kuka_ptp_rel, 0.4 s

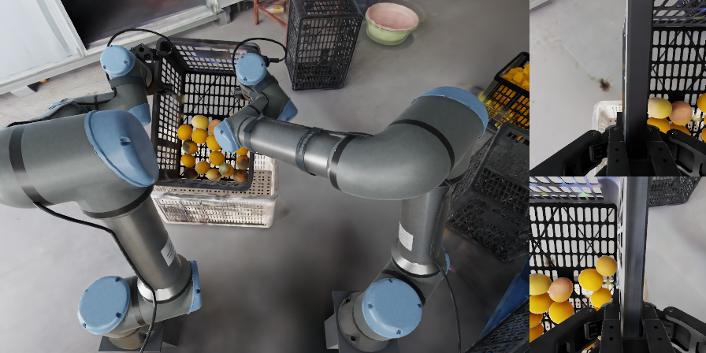R joints -45 -112 -95 -38 65 41, 667 1 568, 57 -3 -82, -4 -100 1, 18. L joints -74 -103 -108 -25 80 14, 683 331 572, 57 -2 -82, -3 -100 0, 18. Camera -131 -19 1288, 55 -1 -83, 1 -100 2

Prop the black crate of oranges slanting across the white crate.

R: PTP_REL {A1 -0.09, A2 -0.89, A3 -0.89, A4 1.85, A5 0.03, A6 -0.08}
R: GRIP(0.4)
L: PTP_REL {A1 0.01, A2 -1.00, A3 -0.96, A4 1.98, A5 0.02, A6 0.01}
L: GRIP(0.3)
